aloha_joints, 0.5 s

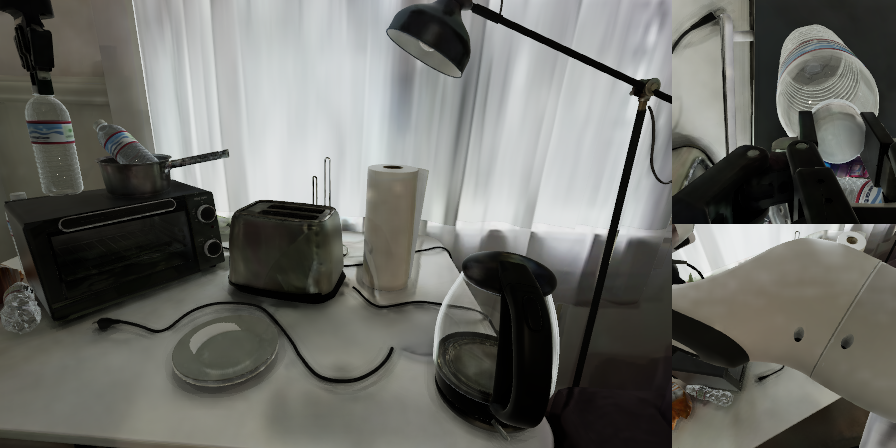R joints 22 17 22 -72 -6 88 64, 493 402 425, -2 0 -100, 35 93 -1, 28. Camera 47 -304 403, 90 30 -33, 32 -95 2
[0.379, 0.293, 0.381, -1.265, -0.109, 1.527, 1.111, 0.31]

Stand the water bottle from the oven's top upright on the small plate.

[0.267, 0.053, 0.331, -1.528, -0.026, 1.581, 0.975, 0.00]
